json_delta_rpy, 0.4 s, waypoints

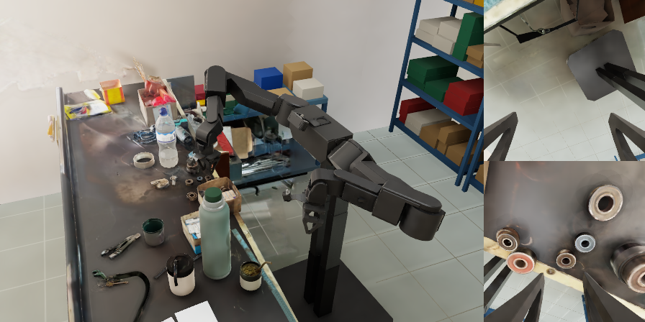R 492 -220 53, 0 0 -100, 43 -90 0, 40. L 333 295 126, 11 -7 -99, -52 -85 0, 99. Base. Camera 1032 1238 1156, -36 -74 -56, -90 43 0

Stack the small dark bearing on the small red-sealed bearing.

{"right": {"position": {"x": -4.6, "y": -1.7, "z": -35.0}, "rotation": {"roll": -0.1, "pitch": 0.5, "yaw": 1.0}}, "base": {"forward": -0.1, "left": -0.1, "turn_left": 0.0}}
